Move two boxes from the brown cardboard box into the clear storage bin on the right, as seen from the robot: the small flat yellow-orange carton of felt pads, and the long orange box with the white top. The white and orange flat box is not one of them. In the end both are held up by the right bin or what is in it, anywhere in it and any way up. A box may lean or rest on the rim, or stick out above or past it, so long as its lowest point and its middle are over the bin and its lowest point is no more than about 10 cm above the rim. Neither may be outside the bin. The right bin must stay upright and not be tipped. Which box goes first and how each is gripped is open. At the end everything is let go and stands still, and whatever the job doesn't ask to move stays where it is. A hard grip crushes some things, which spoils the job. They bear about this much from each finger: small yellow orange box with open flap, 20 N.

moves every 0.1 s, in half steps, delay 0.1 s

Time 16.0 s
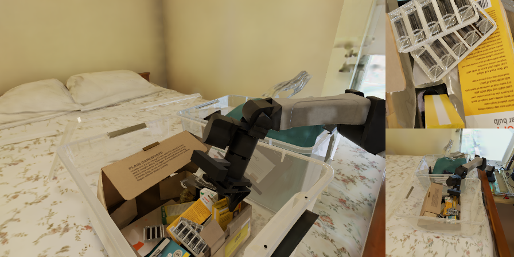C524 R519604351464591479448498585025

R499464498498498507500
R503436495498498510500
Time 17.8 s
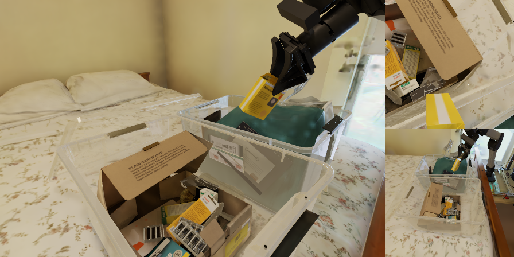C524 R547534378425566509478463590025

R595476627529480506500
R593472621529480509500
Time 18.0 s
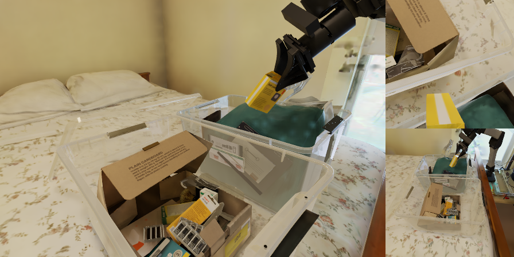C524 R554534391426566513479458588025

R589474616528480508500
R583488613524482503500
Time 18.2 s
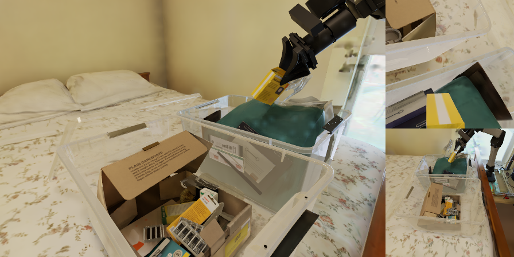C524 R562533403425564518479452585025

R578500610520484501500
R571516602516488497500
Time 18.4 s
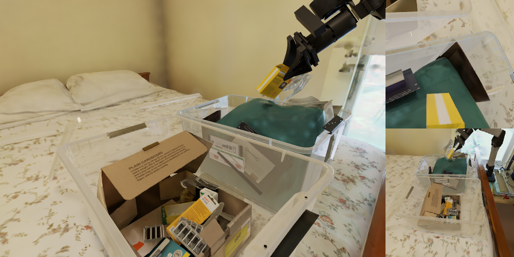C524 R570532415425563521480448583024

R566524596512492495500
R553542584508492493500
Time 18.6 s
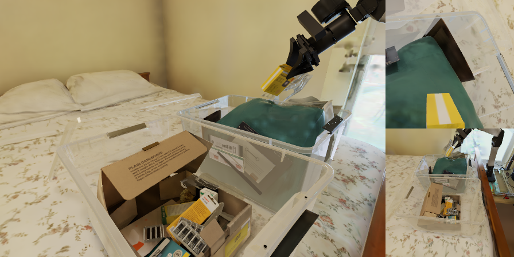C524 R577533426426563525480445581024

R543566579502494490500
R522578552499492493500
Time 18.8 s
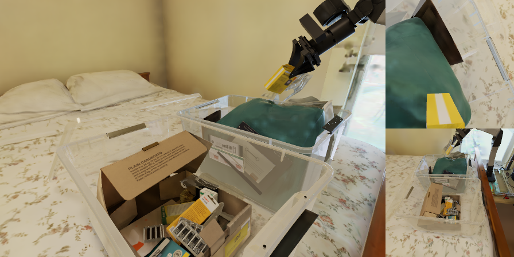C524 R582535434428564528481443580024

R508576527499490496500
R498562504499490498500
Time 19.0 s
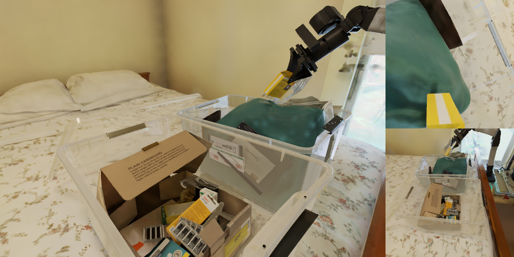C524 R584542439430565528480444580024

R499548496498490501500
R502526493500492503500
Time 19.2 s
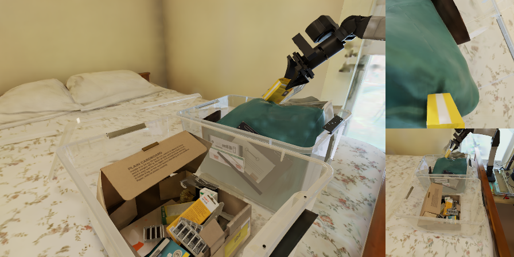C524 R584547440430566527478444580024

R505510490500494503500
R506504489
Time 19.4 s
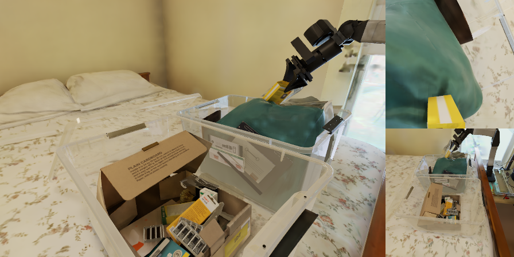C524 R583549441429566526478444580024

R506504489
R506504489
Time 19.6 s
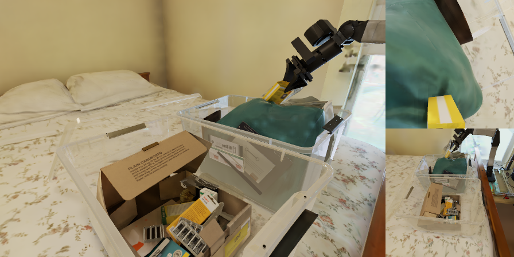C524 R583549441429566526478444580024

R506504489
R505504490
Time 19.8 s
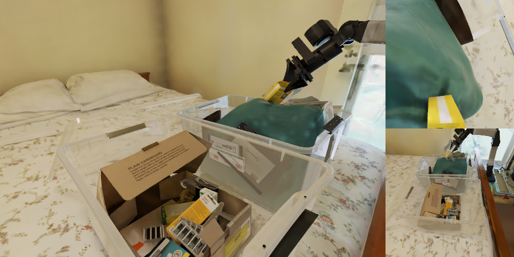C524 R583549440429565526477444579024

R503502495
R502500496
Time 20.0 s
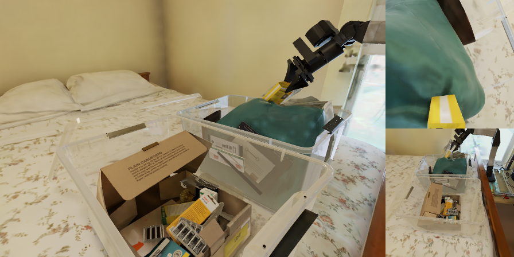C524 R584549440429565525477444579024

hold
hold
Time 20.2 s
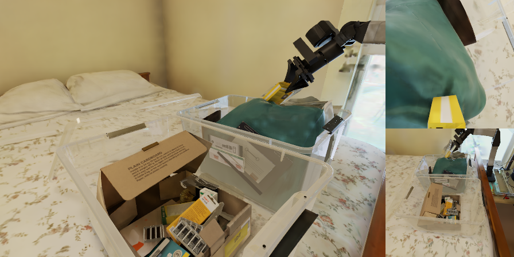C524 R584550440428565525476444579023

hold
hold
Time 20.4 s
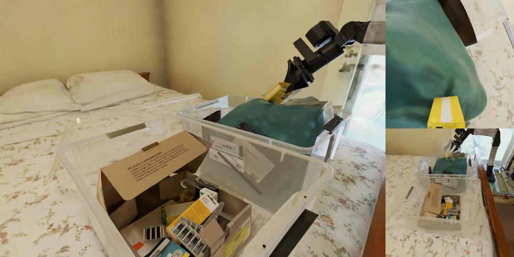C524 R584550439428565524476444580023

R502498499500500500521
R502498499500500500521
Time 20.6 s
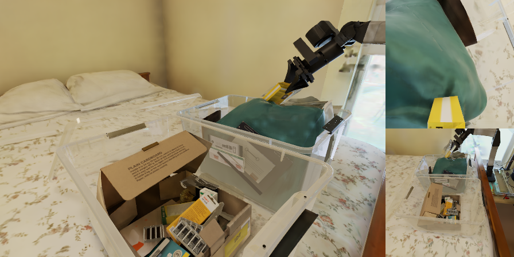C524 R584550439428565524476444580028

R500498500500500500511
R500496500
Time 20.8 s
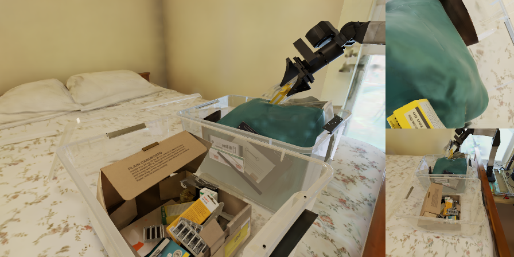C524 R584550439428566524476445580045

R501496502
R501496502
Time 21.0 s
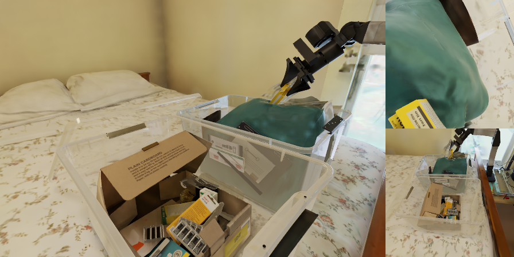C524 R584550439428566524476445580043

R498496501
R505500488
R510504472
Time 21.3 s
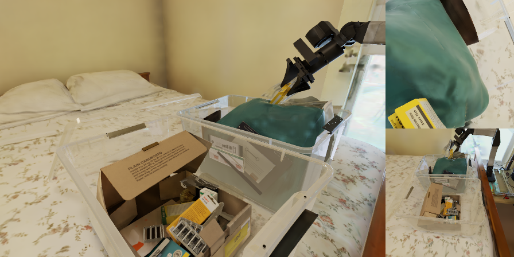C524 R584550439429566524476445580043

R517508459
R516508454
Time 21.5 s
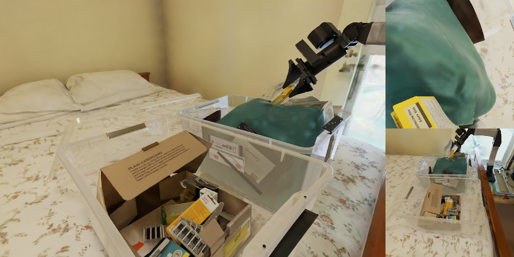C524 R586551437429566524476445580043

R517510453
R515514450
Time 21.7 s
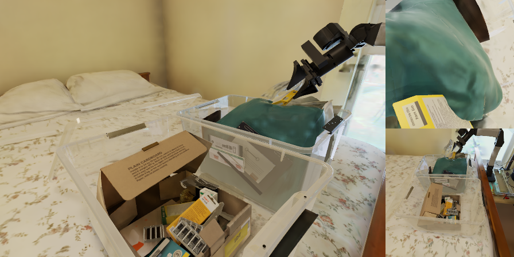C524 R589552433428566524476445580043

R509496455
R507478459
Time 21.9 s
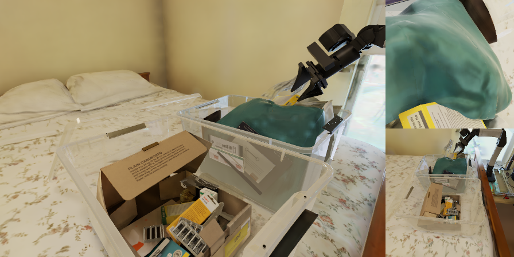C524 R590552429428565524476444580043

R500446463
R494420466
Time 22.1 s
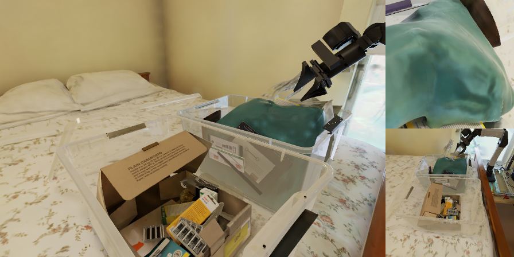C524 R591551425428566522475446580043

R466408452505500503500
R444418432507498505500
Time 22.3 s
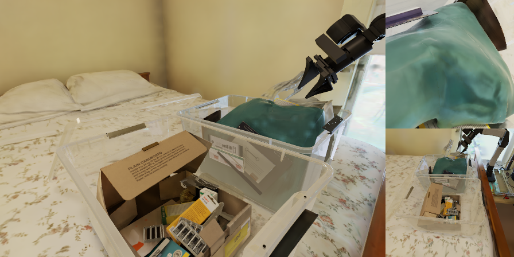C524 R591545420428567521474446580043

R426452403498496501509
R421466391494498500509
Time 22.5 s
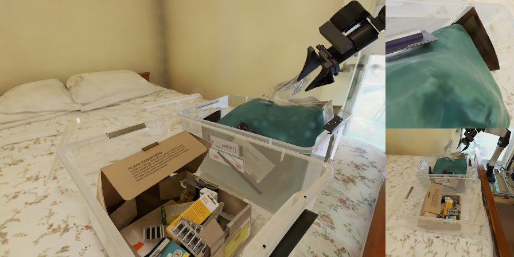C524 R585539413427565519470445578045

R417476390493502498509
R411486392489508496500
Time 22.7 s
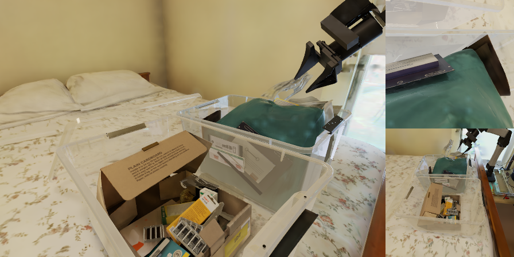C524 R578536402425565513466446577054

R402506397483514493506
R399522403479520489505
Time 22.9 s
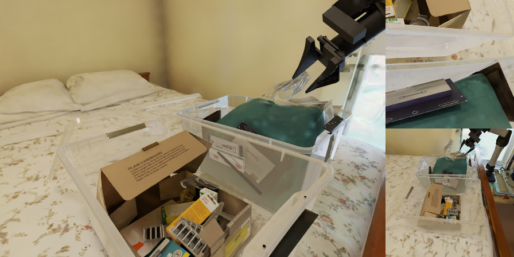C524 R571534391425566509463448577056

R397528404478524487506
R393526402478526490500
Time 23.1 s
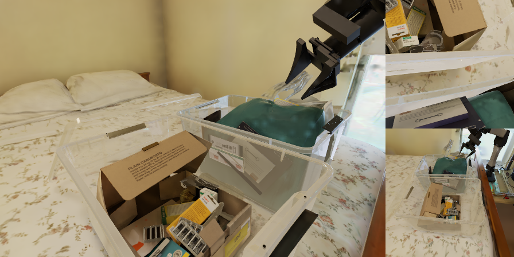C524 R562536381428569506462453580060

R389534403479524492506
R387544405479522492500
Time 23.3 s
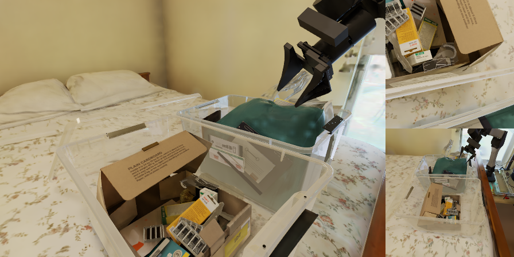C524 R554538372430572504462459583063

R388570417481516490505
R389590427482510489500
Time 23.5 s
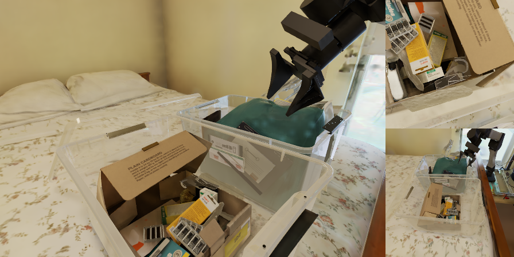C524 R545542364432574501463465586066

R397612446488504489500
R399622458492498491500
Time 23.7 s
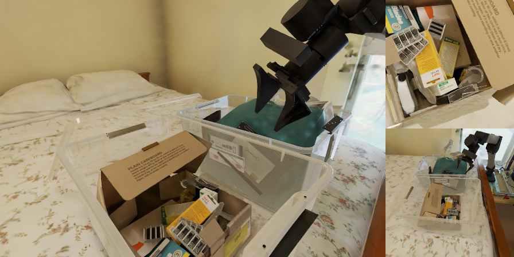C524 R537549359435576499463470588067

R419618468495492491500
R431612473495490491500
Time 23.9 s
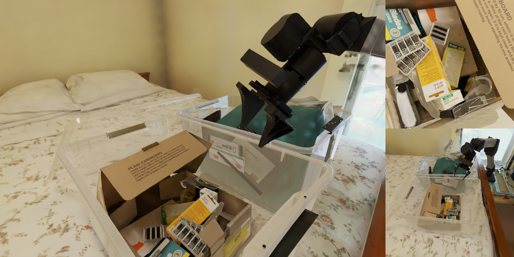C524 R529558357437577498463471588067

R448588474496490493500
R463574476499490493500
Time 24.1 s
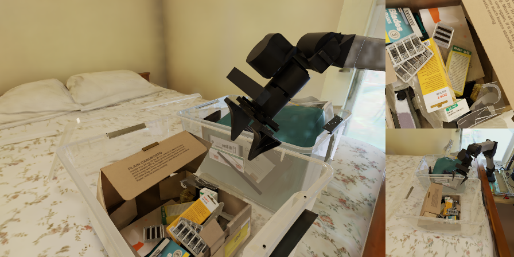C524 R524565356438578496461473588067

R474550480499492496500
R479534482500494497500
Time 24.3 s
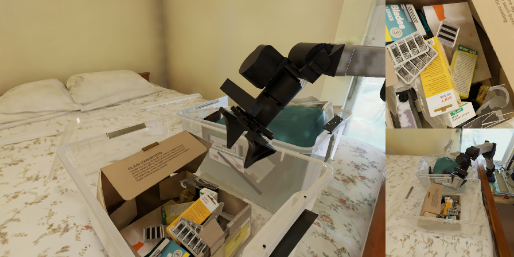C524 R523569356439579495460474588067

R486528483
R486528483
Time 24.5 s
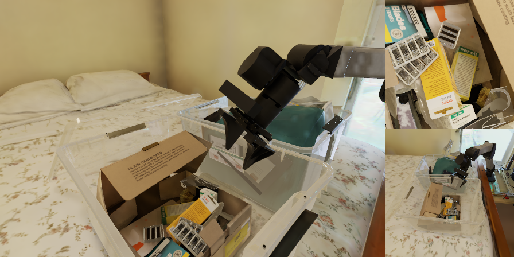C524 R522569355439579495459474588067

R486526483
R486524483
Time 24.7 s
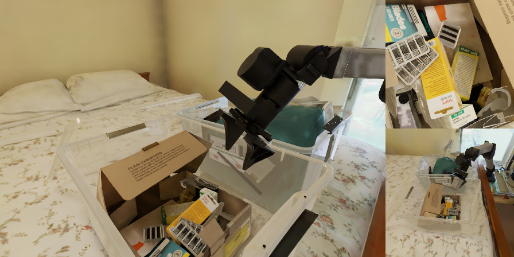C524 R522570355439579495459474587067

R487520485
R491508489
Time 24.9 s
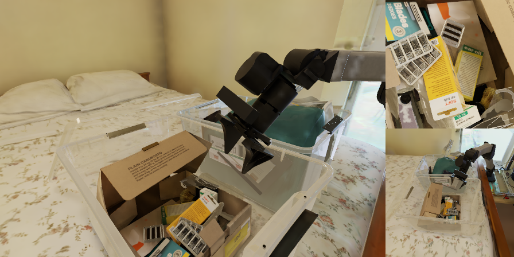C524 R521573354441580494458475587067

R493496495
R496490501
